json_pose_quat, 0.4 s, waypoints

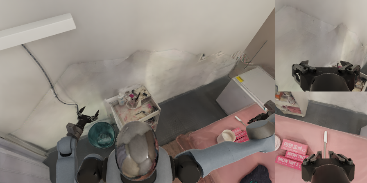R 328 -792 323, 19 15 -97, 62 -78 0, 22. L 418 317 427, 92 -28 -27, -28 -96 3, 103. Camera -101 -11 1398, 55 1 -83, -2 -100 -2
{"right": {"position": [0.328, -0.792, 0.323], "rotation": [0.038, -0.937, -0.326, -0.115], "gripper": 0.022}, "left": {"position": [0.418, 0.317, 0.427], "rotation": [0.096, 0.790, -0.106, 0.596], "gripper": 0.103}}

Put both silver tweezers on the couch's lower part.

{"right": {"position": [0.461, -0.711, 0.317], "rotation": [-0.002, -0.886, -0.460, -0.060]}}
